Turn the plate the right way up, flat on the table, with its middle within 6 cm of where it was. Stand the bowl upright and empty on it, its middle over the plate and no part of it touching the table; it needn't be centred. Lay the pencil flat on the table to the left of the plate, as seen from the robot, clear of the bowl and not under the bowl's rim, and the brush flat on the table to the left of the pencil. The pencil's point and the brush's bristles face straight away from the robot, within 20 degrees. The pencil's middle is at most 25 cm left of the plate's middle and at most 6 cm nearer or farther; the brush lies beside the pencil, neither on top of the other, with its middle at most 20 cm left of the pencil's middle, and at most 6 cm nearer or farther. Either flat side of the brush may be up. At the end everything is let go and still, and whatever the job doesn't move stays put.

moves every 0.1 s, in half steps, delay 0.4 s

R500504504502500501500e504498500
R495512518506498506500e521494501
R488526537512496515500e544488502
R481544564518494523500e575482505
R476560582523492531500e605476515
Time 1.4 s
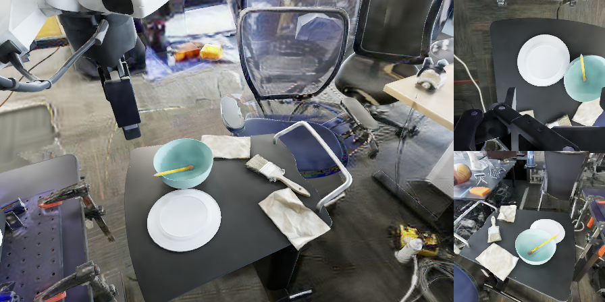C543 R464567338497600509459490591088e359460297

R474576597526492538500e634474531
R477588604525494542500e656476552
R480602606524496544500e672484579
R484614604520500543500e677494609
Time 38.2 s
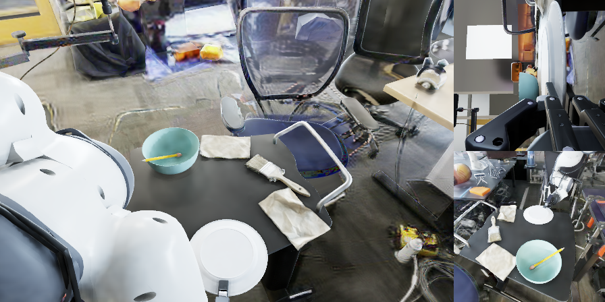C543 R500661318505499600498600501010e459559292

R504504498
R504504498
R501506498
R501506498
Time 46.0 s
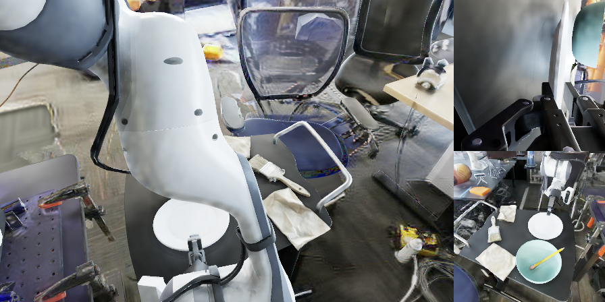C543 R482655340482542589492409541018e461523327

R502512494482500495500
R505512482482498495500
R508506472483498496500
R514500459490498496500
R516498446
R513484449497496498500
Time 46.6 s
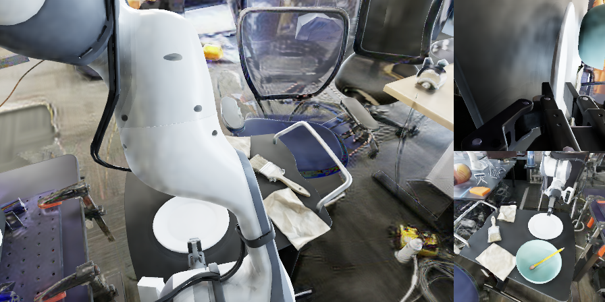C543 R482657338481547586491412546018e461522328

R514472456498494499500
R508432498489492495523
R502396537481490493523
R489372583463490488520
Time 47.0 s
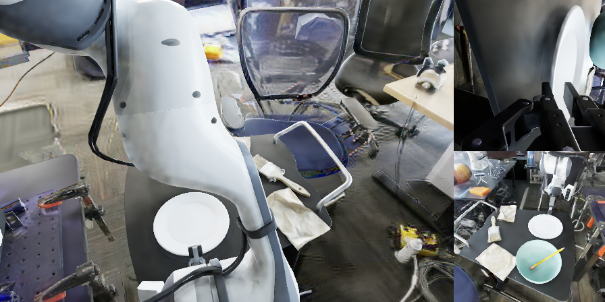C543 R483657332480553582489415552018e460520331

R477362618447492483511
R464366634444494481500
R454372632448496481500
R454396601461498487500
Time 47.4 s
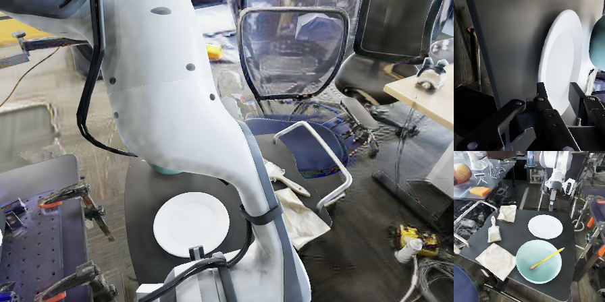C543 R485650329478559577485420557033e456513334

R462418566471500489500e366394505
R480448528485502493500e425438488
R493472503494504494500
R504486490
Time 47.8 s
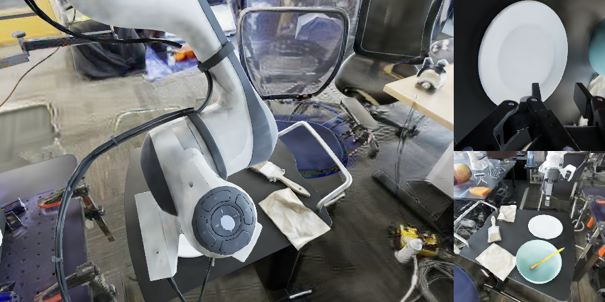C543 R483633347481581555475442577040e433488352

R508494488
R512494493
R513494499
R512494500
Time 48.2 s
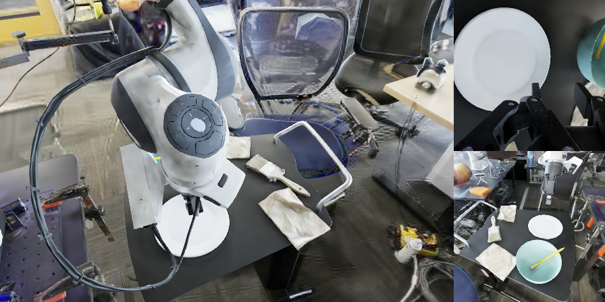C543 R478625354484587547473451583040e418477353

R511494502
R509496501
R507498500
R506500499
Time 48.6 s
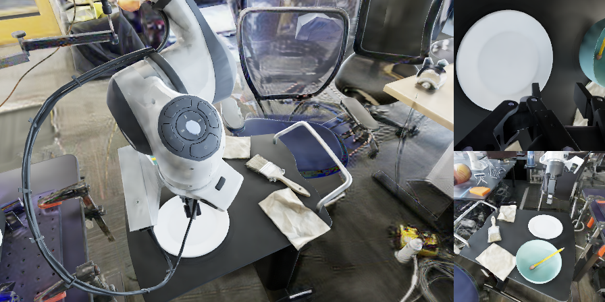C543 R478625353484587546474451583040e418476353

hold
hold
hold
R499502502
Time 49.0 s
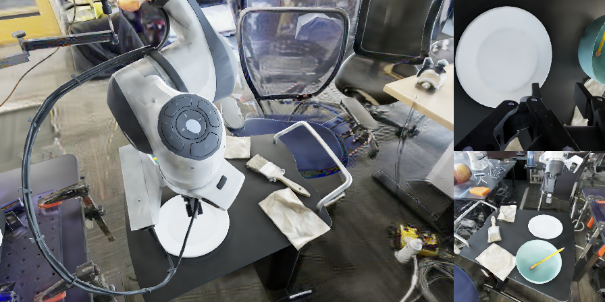C543 R479624353485587547474451583040e418476352

R499502502
R499502502
R497504501
R497504501
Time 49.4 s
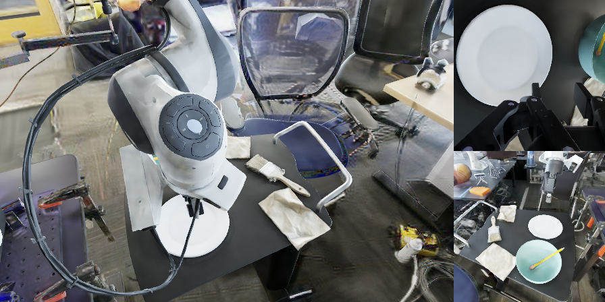C543 R480624353485587547473451583040e418476352

R497504501
R497502501
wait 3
R496506500498500503500e503504502
R486518500494500506500e507504500
R472534503486498510500e512506500
R462550507477498514500e515508498
R456560513470496514500e517508496
R456560524466496512500e517506492
R463556540465494506500e518502487
R471544557468494501500e515498484
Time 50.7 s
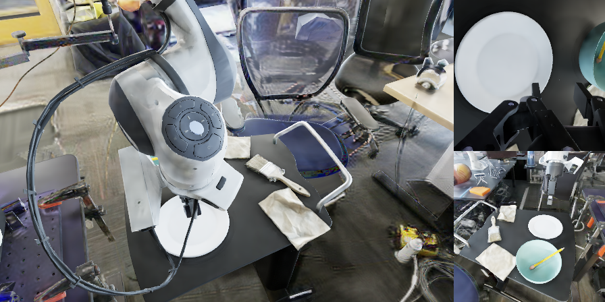C543 R477627353482588545473452583040e419477352

R482530576474494493500e511494479
R493512593481494485500e508490477
R502496608487496480500e504486474
R507482616493496477500e501484472
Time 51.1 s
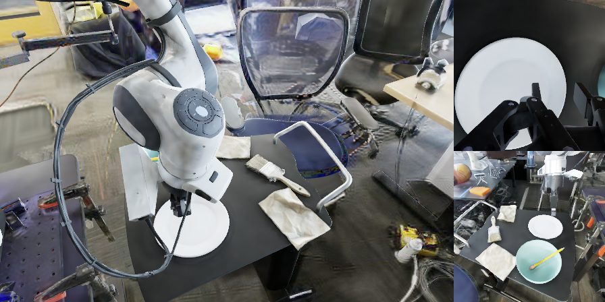C543 R469637357473592528470465589040e422478351

R508472617499498476500e500484474
R508466607503500476500e498484477
R507466585505502482500e496486481
R503474554504504486500e495488485
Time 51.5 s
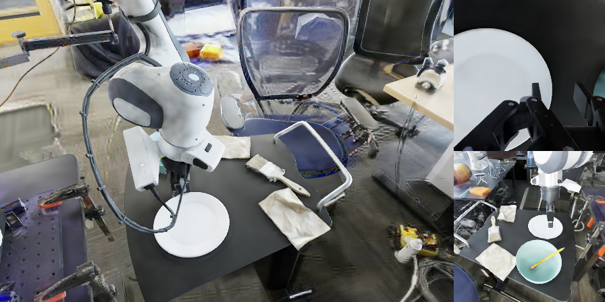C543 R466641371478596516462476589040e425479349

R501482524503506492500e496492491
R500492504499506497500
R497496493498506499500
R497496493498506499500
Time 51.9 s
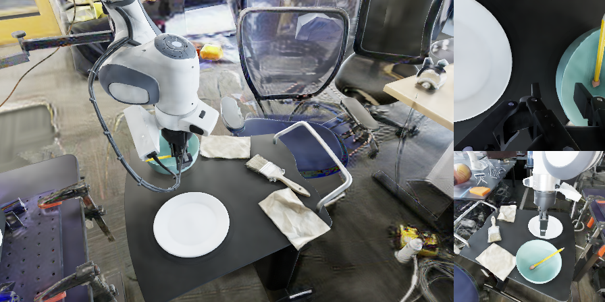C543 R468638389488598518456479587040e425477347

R494496494498506499500
R493496496
R493496496
R492498495
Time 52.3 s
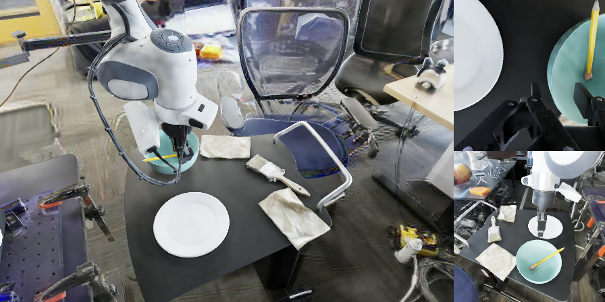C543 R469636391490598519456479587040e425477346

R494498494
R495498497
R497498498
hold
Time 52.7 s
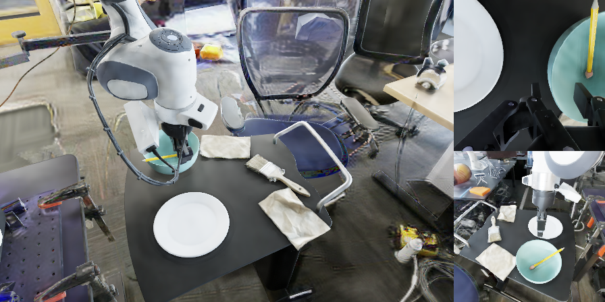C543 R469636391491598519457479588040e425477346

hold
hold
hold
hold
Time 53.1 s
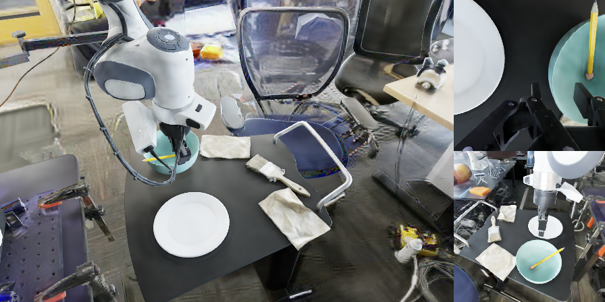C543 R468636390491598519458479588040e425476346

R498528506
R496556510
R492582512
R493606515
R499600516
R507590519
R512562515
